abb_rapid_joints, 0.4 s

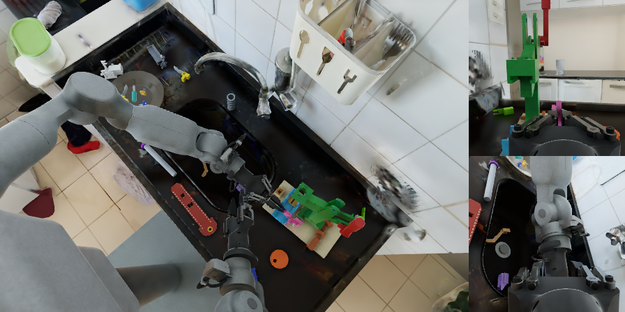R joints 30 20 -105 131 16 -15 15, 406 -48 317, 59 65 -48, 67 -7 74, 43. L joints 2 -64 72 -67 -63 -28 29, 486 -158 254, 11 -99 -8, -99 -11 -1, 7. Camera 293 -157 1080, 23 25 -94, 73 -68 0
T_ROB_R: MoveAbsJ [29.7,19.9,-104.5,131.5,15.6,-14.9,14.6], vmax, fine, tool0;
T_ROB_R: g_MoveTo 43.3;
T_ROB_L: MoveAbsJ [1.8,-63.8,71.5,-67.5,-63.3,-28.5,28.7], vmax, fine, tool0;
T_ROB_L: g_MoveTo 7.4;

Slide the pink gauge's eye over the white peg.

T_ROB_R: g_MoveTo 44.3;
T_ROB_L: MoveAbsJ [12.1,-68.8,62.4,-54.2,-66.0,-40.5,40.7], vmax, fine, tool0;
T_ROB_L: g_MoveTo 0.0;
